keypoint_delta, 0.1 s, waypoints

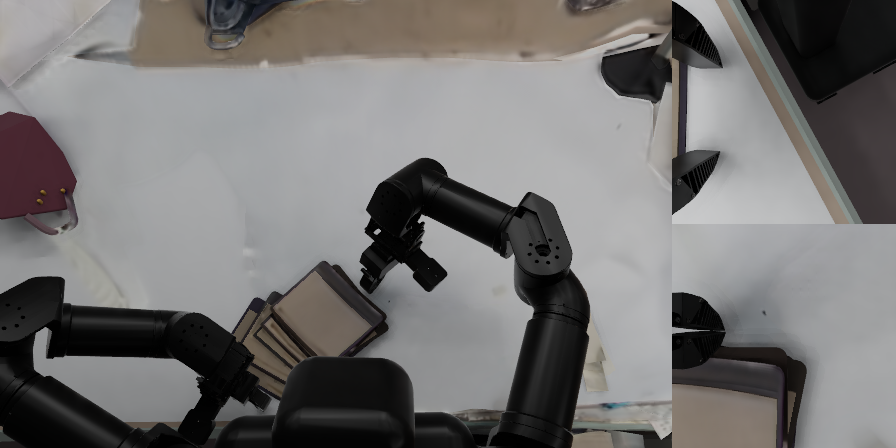R 50 1170 427, -21 96 -18, -67 -27 -69, 0. L -209 1199 207, 0 100 0, -87 0 50, 76. Camera 1198, -2 90 44, 100 2 0

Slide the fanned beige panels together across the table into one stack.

R504504502499500498498500498 L500501500504499497496500503
